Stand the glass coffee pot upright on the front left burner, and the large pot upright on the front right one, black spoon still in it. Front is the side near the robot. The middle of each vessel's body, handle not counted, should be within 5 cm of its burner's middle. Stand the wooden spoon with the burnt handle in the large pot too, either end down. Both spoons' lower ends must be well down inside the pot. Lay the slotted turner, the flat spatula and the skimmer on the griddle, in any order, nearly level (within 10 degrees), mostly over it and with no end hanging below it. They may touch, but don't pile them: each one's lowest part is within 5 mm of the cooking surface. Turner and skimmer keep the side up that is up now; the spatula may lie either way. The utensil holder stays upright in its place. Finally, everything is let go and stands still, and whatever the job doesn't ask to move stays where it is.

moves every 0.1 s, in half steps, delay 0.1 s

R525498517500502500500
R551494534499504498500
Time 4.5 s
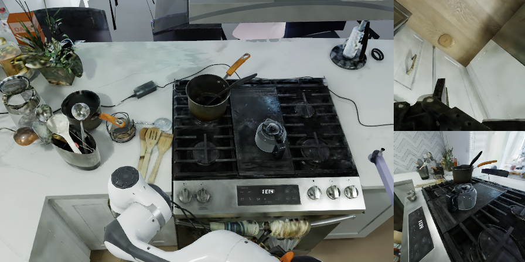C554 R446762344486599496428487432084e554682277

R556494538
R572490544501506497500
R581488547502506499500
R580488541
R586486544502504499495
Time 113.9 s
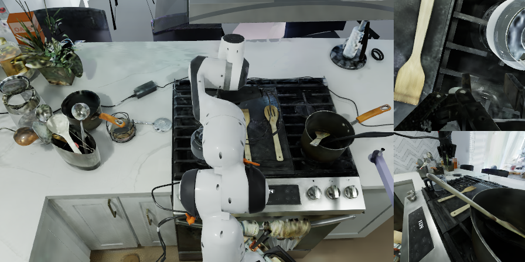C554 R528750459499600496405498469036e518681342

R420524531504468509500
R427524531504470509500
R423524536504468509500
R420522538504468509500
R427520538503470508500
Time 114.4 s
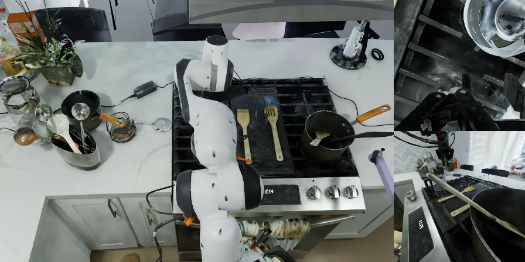C554 R513753462497600499412496453036e516682343

R423518543503470508500
R418518547504468509500
R427518545504470509500
R423520546504468507500
R419520548504466507500
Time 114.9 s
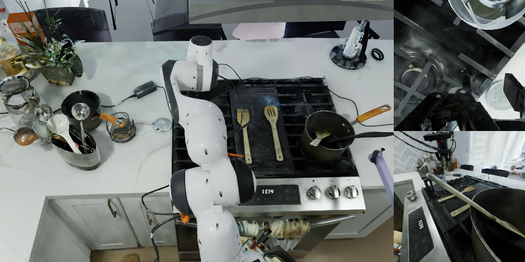C554 R498755467494600500421495439036e512685347

R424518545504470507500
R421520547504468509500
R419522548504468509500
R425522547503470508500
R423528546503468508500
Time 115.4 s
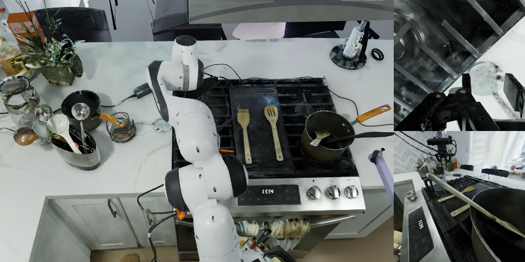C554 R483758471491600502433496426036e508689351

R418532547505466508500
R425532542504468509500
R424540540504466509500
R421546540504464509500
R429544537504468509500
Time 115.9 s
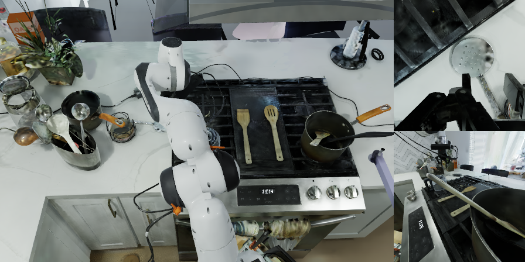C554 R469762475488599503447496415036e504694356

R428552535505466508500
R428558533505464508500
R435556528504468509500
R435562526504468509496
R442562524504470509500
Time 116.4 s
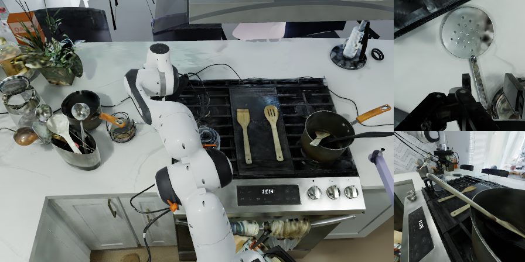C554 R455771478486599504463498407036e500700361

R448558522504470509500
R458548520503476508500
R467542519501480509500
R473536518501482509500
R478532517501484509500
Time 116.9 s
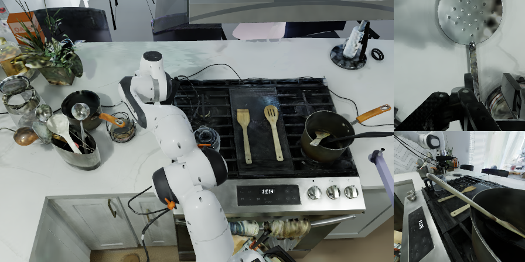C554 R447779479484599504476499403032e497704363

R479530516500486507500
R481528515500486507500
R482526517500488507500
R484526515500488507500
R484526515500488507500
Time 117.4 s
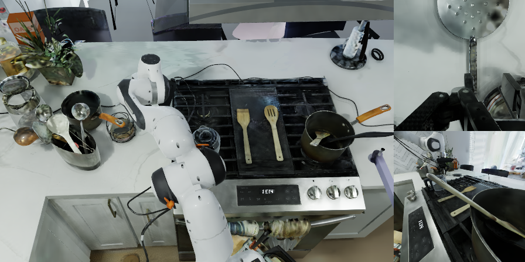C554 R444783479483598503481500402032e497706364

R487524516500490507500
R489518517500492507500
R493514514500492507500
R495512515500494507500
R495510515500494507500
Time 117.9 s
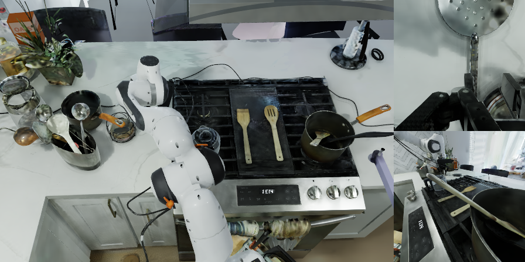C554 R443785479482598503484500401032e496707365

R499510513499496506500
R503508512
R503504508
hold
R498498497
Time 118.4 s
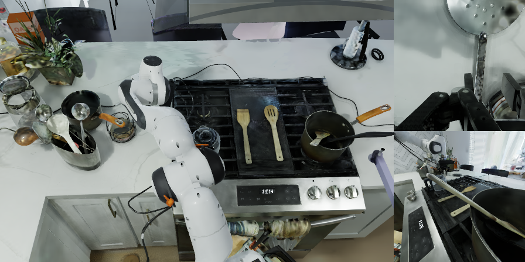C554 R442787482479598503486500401032e496709367

R498496494
R499498491
R501498490
R502500492
R501498494
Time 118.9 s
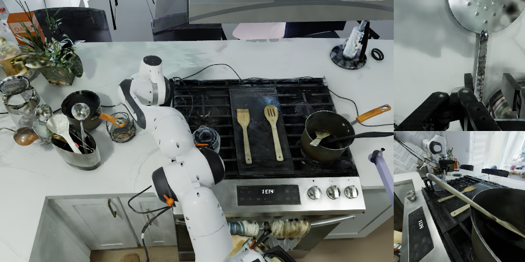C554 R442786482479598503486500401032e496710367

R502498496
R502498496
hold
hold
hold
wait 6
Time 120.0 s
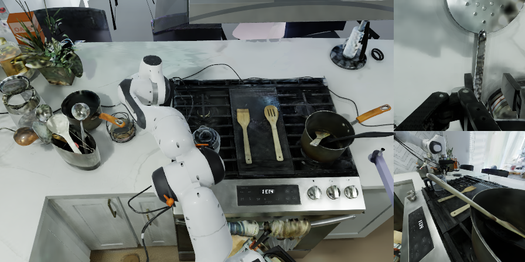C554 R442786481479598502487500401032e496710367

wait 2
R502520499
R503534501
R502542503
R499542510
R495538515
R495530518
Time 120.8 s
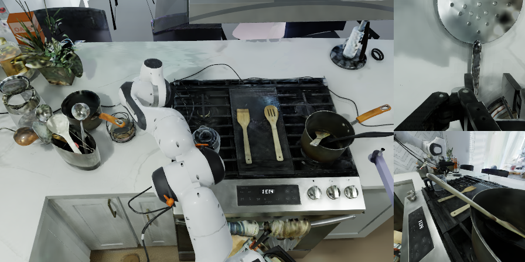C554 R443791479480598500486497401032e496709367

R493530519506500501500
R494528520506500501500
R494530520507500503500
R494532520507500503500
R493530519507500503500
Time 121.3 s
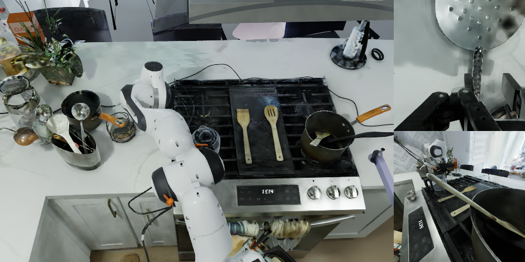C554 R443794479480598500485497401032e496710367

R493522519506498501500
R493516519506498501500
R492512520507498503500
R492510520507498503500
R492510520507498503500
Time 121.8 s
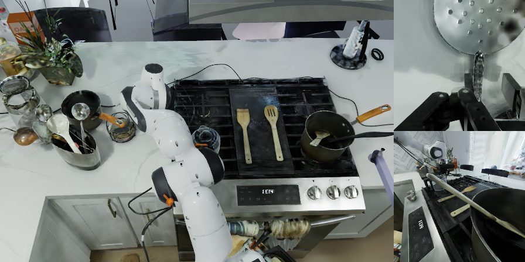C554 R443796479480598501485498401032e496710367

R494512516
R496508512
R498504508
R499500506
R498496504
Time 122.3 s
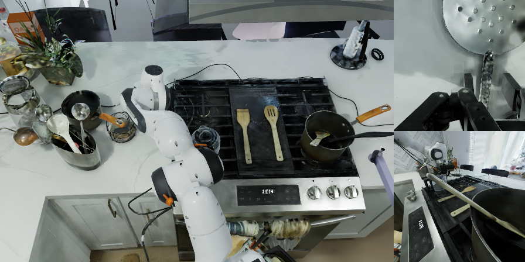C554 R443798481480598503486500401032e496711368

R497498502
R497498502
R497498502
hold
hold
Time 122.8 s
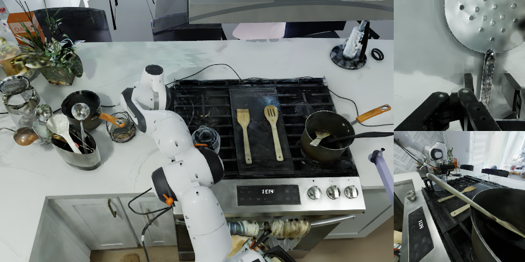C554 R443798481479598503486500401032e496711368

hold
hold
hold
hold
hold
R501498497499500498467
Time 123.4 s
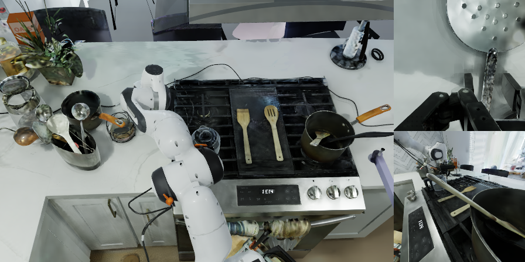C554 R442798482479598503486500401032e496712368

R501498497499500498467
R501500497497500499470
R502500496497500499480
R503500498499500498490
R502500499499500498490
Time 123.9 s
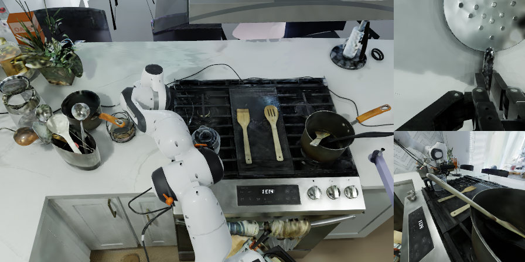C554 R442797482479598503486500401010e496712368

R502500499499500498490
hold
hold
hold
hold
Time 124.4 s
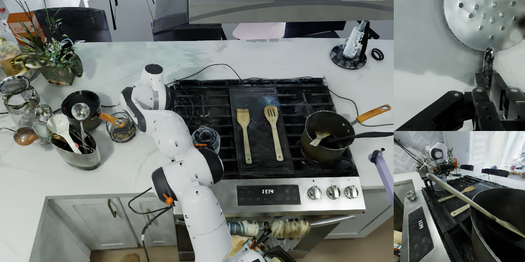C554 R442797482479598502487499401010e496712368

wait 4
R509466499
R518434498
R537404495
R556384490
R571378484
R578378480
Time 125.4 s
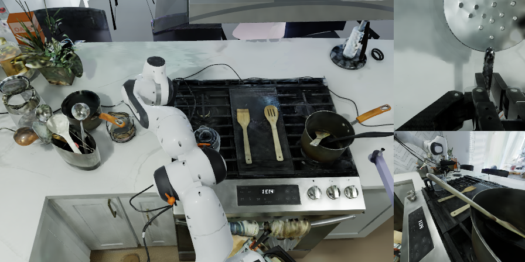C554 R447786482480598502486499401010e498709367

R585388476
R588398473
R590418472500502500490
R591434471500504500490
R580454472500506500490
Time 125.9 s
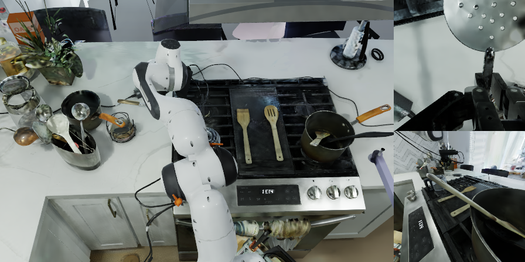C554 R462767482480598503483500401010e505701363

R583466470500512500490
R586474470500520500490
R580480469500522500490
R584486471501526502490
R588490473501530502490
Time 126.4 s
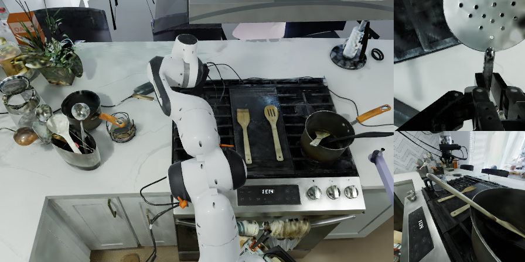C554 R478761481481598504474499404010e510695359

R580494476502528503490
R583496477504530502490
R586498477504532502490
R577498478504530502490
R581498478504530502490
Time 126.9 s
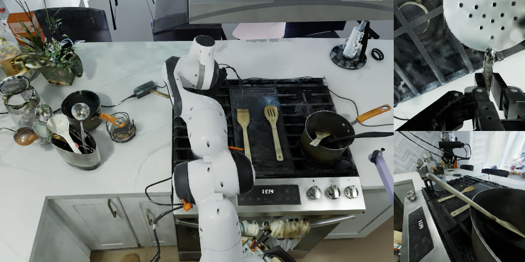C554 R494760480483598507458499409010e514691355

R585496480505532504490
R578496480505530504490
R582496480505530504490
R584496478505532504490
R575496479505530504490
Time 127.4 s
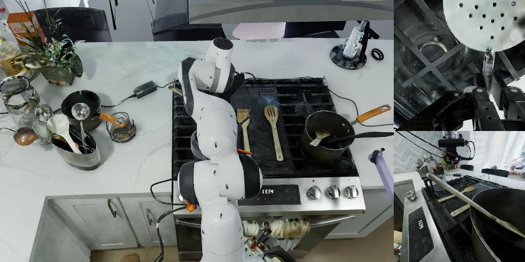C554 R510760479485598510443499418010e518688352

R578496480505530504490
R581496481505532504490
R574496482505530504490
R579498482505530504490
R582498482505532504490
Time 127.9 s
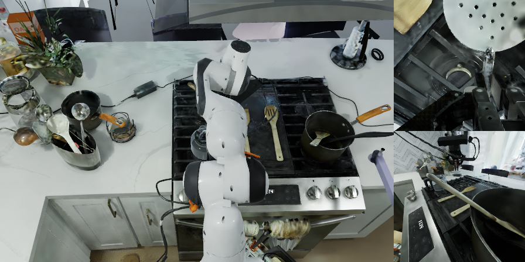C554 R527760478487598512429499430010e521686350

R574496485505530504490
R578496485505530504490
R581496485507530503490
R572498486507528503490
R576502484507528503490
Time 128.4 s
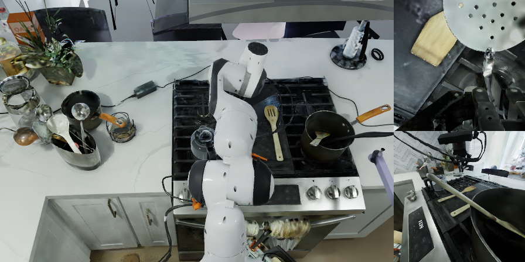C554 R543760477490598514418500443010e524686350

R579506482505530504490
R573506483505528504490
R574516482505532504490
R574528482507536503490
R564532484507534503490
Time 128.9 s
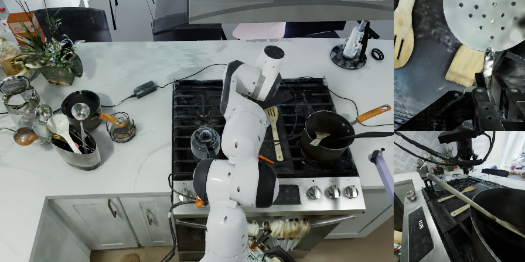C554 R558761475493598516410500457010e527686350

R554550477507540503490
R546564472507544503490
R531560475507538503490
R520568468507534503490
R511570466507532503490
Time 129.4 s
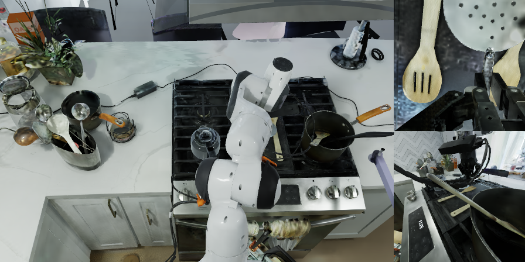C554 R569770472497598518402501479010e528686349

R506570465507530503490
R499550469507522503490
R495542474507516503490
R494536480507512503490
R495534482507510503490
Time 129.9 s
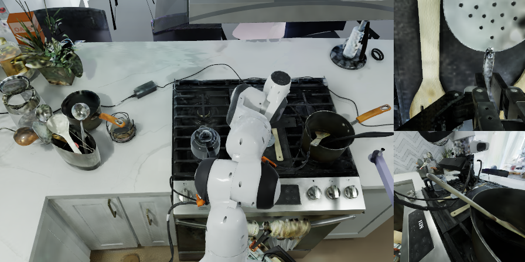C554 R572782468500598518400501492010e528686349

R495532484507510503490
R496530486507508503490
R495524489507508503490
R495522492506506501490
R496522493506506501490
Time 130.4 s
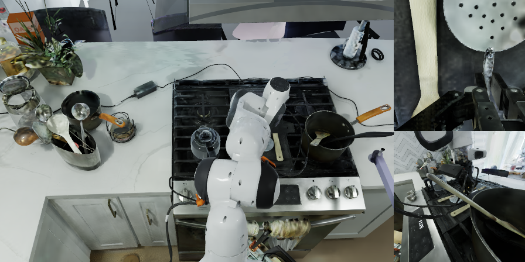C554 R572787467500598518400501494010e528686350

R494522494506506501490
R494522494507504503490
R494516494507504503490
R494510494507504503490
R493508493506502501490
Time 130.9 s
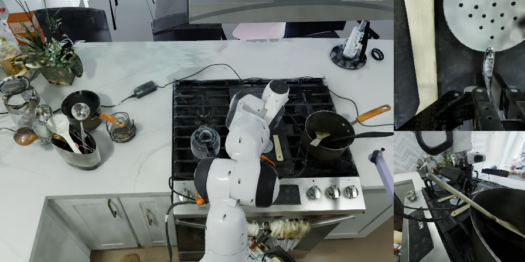C554 R572790467500598518400501496010e527686351

R495508492506502501490
R495508492506502501490
R495508492506502501490
R495506492
R493502490
R495498489
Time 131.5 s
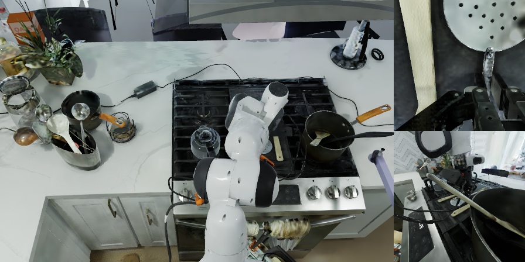C554 R572791467500598520400501497010e527686351

R496496491
R498496494
R501496497
R501496502
R502496503
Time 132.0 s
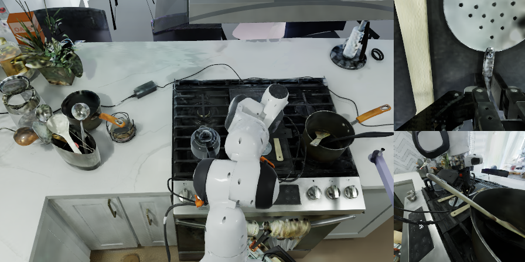C554 R571791465499598520400500497010e527685349

R501496504
R501496504
R501496504
R501498504
R501498504
R502500503
R502500503
R502500503
R502500503
R502500503
hold
R502500503500500500520
R501500502500500500520
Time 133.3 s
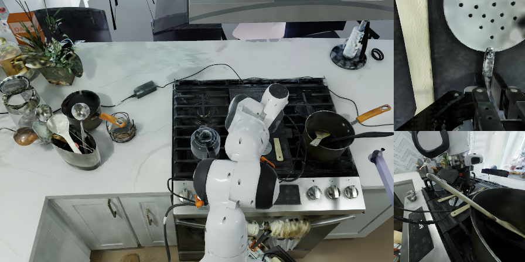C554 R571791465499598521400500496010e527685349

R501502502500500500520
R501502502498500501511
R502504499
R502504499
R502504499
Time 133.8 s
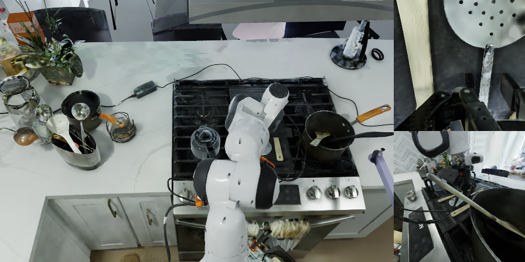C554 R571790466499598521400500496030e527685349

R502504499
R502504499
R502504499
hold
hold
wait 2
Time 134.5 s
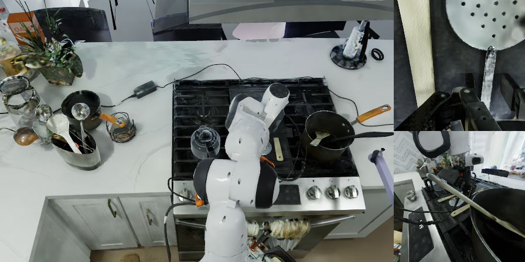C554 R571791466499598520400500497030e527686350

hold
hold
R499468498
R499434498
R500400493
R501376483
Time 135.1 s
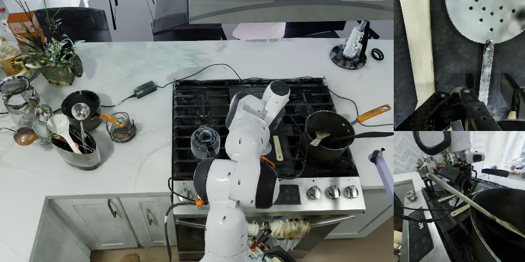C554 R571787467498598520400499496030e527685349

R502368467501502497520
R499368455501504497520
R497376445498506497536
R495382438498506497527
R494392437498506497533
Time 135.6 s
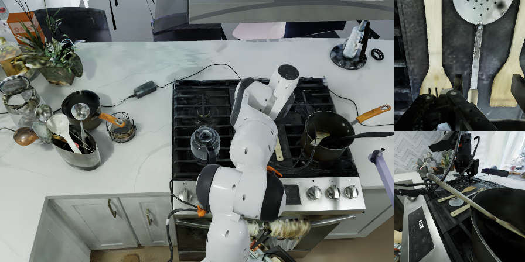C554 R572764463498598521400499494055e529680339

R495400438498506497524
R495434453498506497514
R498464468498506497505
R497490481498506497500
R498504487498508497500
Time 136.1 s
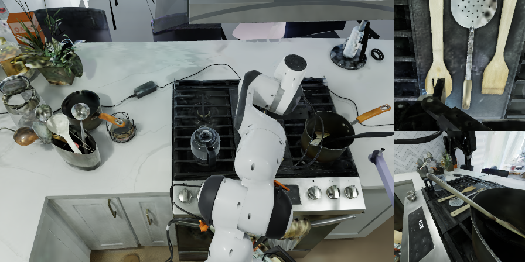C554 R572749456497598522400498494084e530676330

R498506489498508497500
R500506488498506497500
R498506489498504497500
R499504491
R498500494
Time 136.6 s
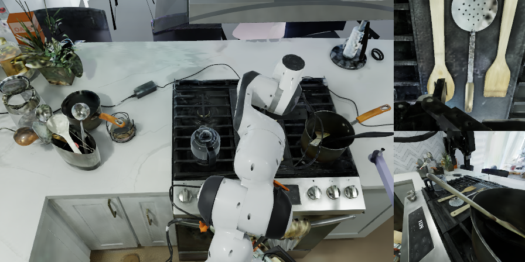C554 R572749455499598520400500496084e530676329

R499498496
R499496498
hold
hold
hold
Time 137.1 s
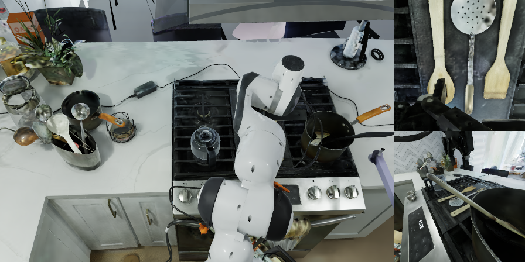C554 R571749454499598520400500497084e530676328

R501502504
R501502504
hold
hold
hold
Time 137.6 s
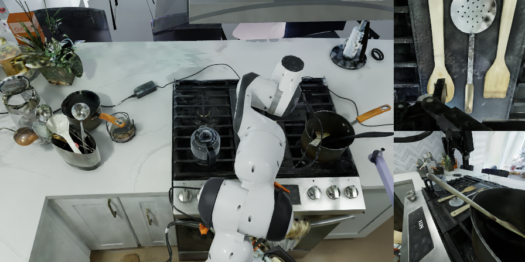C554 R571749454499598521400500497084e530676328

hold
hold
hold
hold
hold
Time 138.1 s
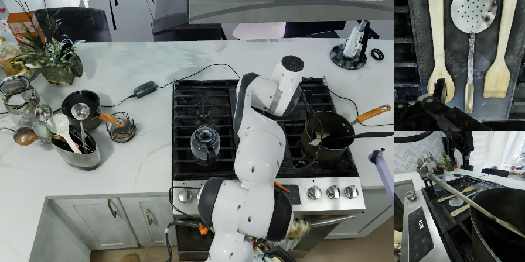C554 R571749454499598521400500497084e530676328

hold
hold
hold
hold
hold
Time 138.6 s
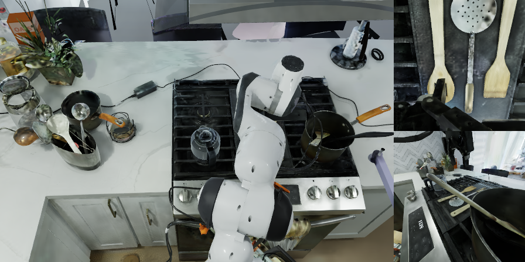C554 R571749454499598521400500497084e530676328

done
